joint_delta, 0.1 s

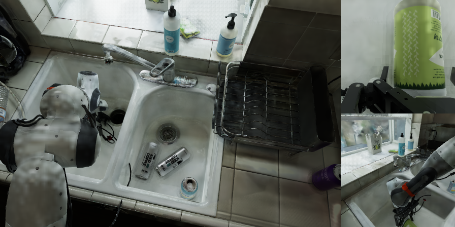R joints 8 52 15 -93 1 116 24, 483 242 -222, -53 5 -85, 9 100 0, 88. Camera 184 -258 828, 45 13 -88, 27 -96 0

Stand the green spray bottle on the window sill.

R499490500483501514503460
